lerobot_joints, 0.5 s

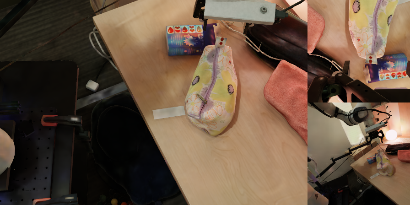R joints 17 19 5 -112 -4 131 -57, 574 224 212, 1 -2 -100, -98 17 -2, 88. Camera 380 -359 988, 2 46 -89, 100 -5 0
{"j1.pos": 16.6, "j2.pos": 18.7, "j3.pos": 5.3, "j4.pos": -111.6, "j5.pos": -3.7, "j6.pos": 131.3, "j7.pos": -57.1, "grip.pos": 100}

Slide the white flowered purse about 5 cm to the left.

{"j1.pos": 16.3, "j2.pos": 20.0, "j3.pos": 5.6, "j4.pos": -111.1, "j5.pos": -2.3, "j6.pos": 131.7, "j7.pos": -57.8, "grip.pos": 100}
